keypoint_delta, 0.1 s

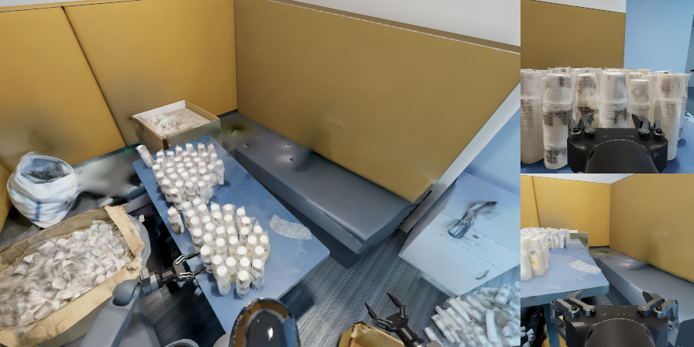R 491 997 316, -32 26 91, 94 -2 34, 103. L -221 1031 470, 85 14 51, 52 -1 -85, 71. Camera 1431, 3 71 70, 100 -4 0

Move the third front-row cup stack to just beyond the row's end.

L510501505503500495500500503
